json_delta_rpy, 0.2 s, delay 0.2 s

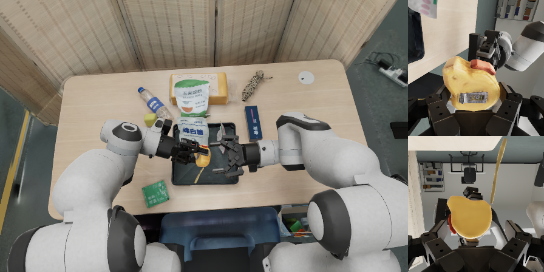R 335 30 262, -9 100 1, -100 -9 0, 85. L 336 67 264, -18 -93 -31, 12 -34 93, 69. Camera 34 48 1194, 38 1 -93, 0 -100 -1

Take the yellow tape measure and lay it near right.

{"right": {"position": {"x": -0.4, "y": 4.4, "z": 0.1}, "rotation": {"roll": 0.1, "pitch": 0.0, "yaw": 0.3}}, "left": {"grip": 0.33}}
